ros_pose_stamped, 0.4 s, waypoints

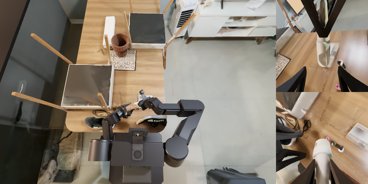R 329 -18 227, 18 52 -83, 57 -74 -34, 23. L 311 51 199, 59 -72 -35, -79 -42 -45, 51. Camera 50 6 1293, 33 -1 -94, 1 -100 1
right_pose: {position: {x: 0.3294, y: -0.0180, z: 0.2269}, orientation: {x: -0.918, y: -0.269, z: -0.169, w: 0.236}}
right_gripper: {position: 0.0226}
left_pose: {position: {x: 0.3114, y: 0.0510, z: 0.1985}, orientation: {x: 0.632, y: -0.527, z: 0.558, w: 0.107}}
left_gripper: {position: 0.0512}

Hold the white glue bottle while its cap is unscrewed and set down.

right_pose: {position: {x: 0.3294, y: -0.0178, z: 0.2269}, orientation: {x: -0.919, y: -0.269, z: -0.169, w: 0.235}}
right_gripper: {position: 0.0178}
left_pose: {position: {x: 0.3114, y: 0.0466, z: 0.1976}, orientation: {x: 0.632, y: -0.525, z: 0.559, w: 0.114}}
left_gripper: {position: 0.0519}
